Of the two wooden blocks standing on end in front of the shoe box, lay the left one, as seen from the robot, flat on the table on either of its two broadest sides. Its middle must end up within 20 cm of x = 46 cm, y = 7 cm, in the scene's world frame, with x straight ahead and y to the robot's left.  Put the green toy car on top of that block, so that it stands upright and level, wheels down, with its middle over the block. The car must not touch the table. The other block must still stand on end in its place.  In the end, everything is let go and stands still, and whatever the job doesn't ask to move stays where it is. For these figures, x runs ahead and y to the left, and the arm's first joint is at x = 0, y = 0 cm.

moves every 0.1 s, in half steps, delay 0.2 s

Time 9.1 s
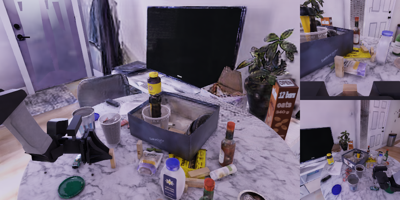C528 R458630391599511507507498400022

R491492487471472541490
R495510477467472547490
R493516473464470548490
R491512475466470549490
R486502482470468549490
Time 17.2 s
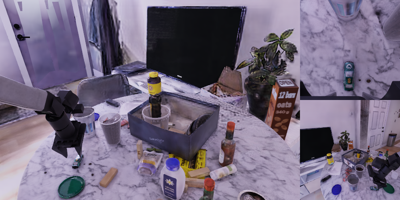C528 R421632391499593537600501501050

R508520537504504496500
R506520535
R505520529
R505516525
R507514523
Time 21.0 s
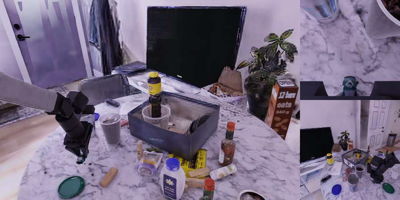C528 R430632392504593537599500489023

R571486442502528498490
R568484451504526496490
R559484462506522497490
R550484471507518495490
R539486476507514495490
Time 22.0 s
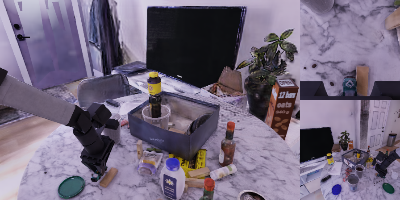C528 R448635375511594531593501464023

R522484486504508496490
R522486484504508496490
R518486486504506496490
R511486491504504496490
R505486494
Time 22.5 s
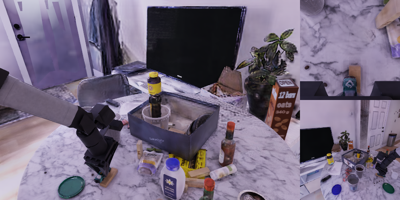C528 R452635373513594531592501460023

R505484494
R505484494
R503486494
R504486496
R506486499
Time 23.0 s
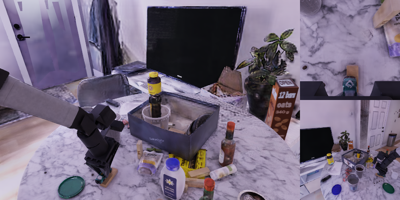C528 R453635373513594531591501459023

R506490501
R504496500
R500502498
R498504498
R498504498
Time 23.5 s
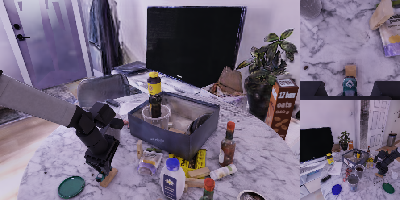C528 R453633373515593533591500458023

R498504498
R498504498
R498504498
R498504498
R498504498
R498504498
R498504498
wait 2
R502504502
R505506507
R509510511
R512514515
R514518518
R514516516
R512516515
R514516518
R514516518
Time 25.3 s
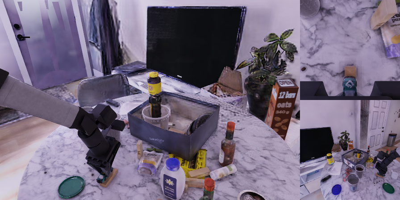C528 R454635373514594532591500458023

R514514518
R512512515
R512508515
R512506515
R511506513
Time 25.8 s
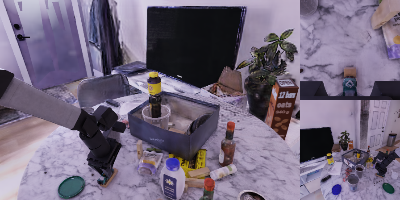C528 R454637373514594532591500458023

R511506513
R511506513
R509506511
R507502507
R504500504
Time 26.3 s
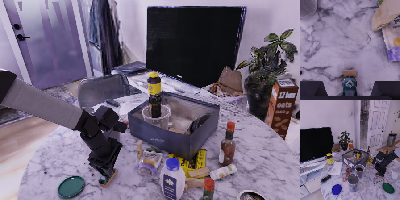C528 R455638374515594532591500458023

hold
hold
hold
hold
hold
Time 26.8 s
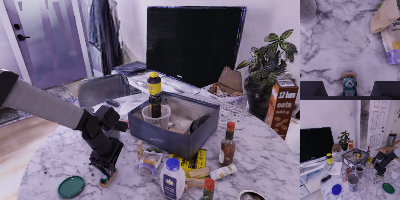C528 R456638375515593533591500458023

hold
hold
R498500500500500500532
R498500500500500500532
R498500500500500500531
R498500500500498500510
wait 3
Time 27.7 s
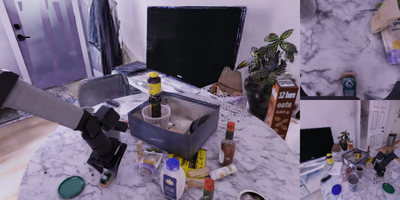C528 R456638375515593533591500458056

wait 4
R498494500
R498488500
R495466493
R493446487
R487422476
R485400470
R485408468
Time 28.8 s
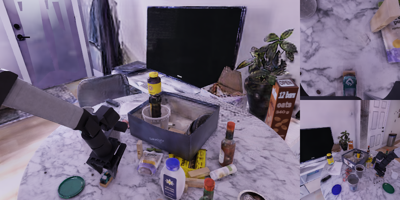C528 R455638375514594532591500459054

R484432464
R482468464495502506500
R482492466493502507500
R483498470493502507500
R487494476495500506500
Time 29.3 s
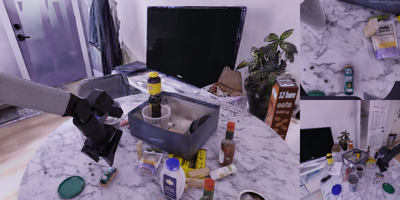C528 R455623373517592535591499459054

R490492481497500506500
R490492483
R492490485
R493490491
R496492498
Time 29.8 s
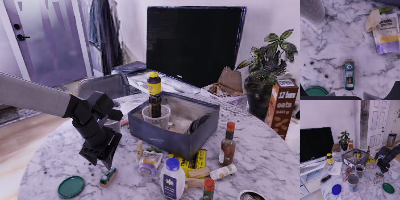C528 R454624371515593533591500459054

hold
hold
hold
hold
hold
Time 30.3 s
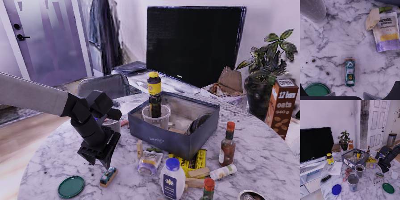C528 R453622370514593533591501459054

hold
hold
hold
hold
hold
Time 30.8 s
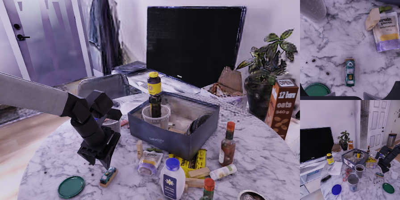C528 R453622370514593533591501459054

hold
hold
hold
hold
hold
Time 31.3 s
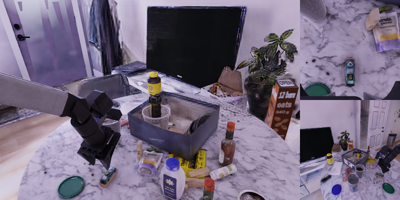C528 R453622370514593533591501459054

done
